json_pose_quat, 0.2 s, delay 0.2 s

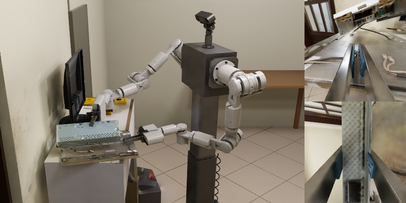R 668 52 100, 45 85 -26, -5 -27 -96, 30. L 510 132 34, 100 4 -8, 4 -100 0, 6. Base. Camera 904 1736 849, -30 -89 -34, -95 32 0
{"right": {"position": [0.668, 0.052, 0.100], "rotation": [0.584, -0.777, 0.159, -0.172], "gripper": 0.030}, "left": {"position": [0.510, 0.132, 0.034], "rotation": [0.015, -0.735, -0.014, -0.678], "gripper": 0.006}, "base": [0.000, 0.000, 0.000]}

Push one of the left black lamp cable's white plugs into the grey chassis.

{"right": {"rotation": [0.583, -0.777, 0.160, -0.173], "gripper": 0.000}, "left": {"position": [0.507, 0.132, 0.049], "rotation": [0.085, -0.720, 0.052, -0.687], "gripper": 0.003}}
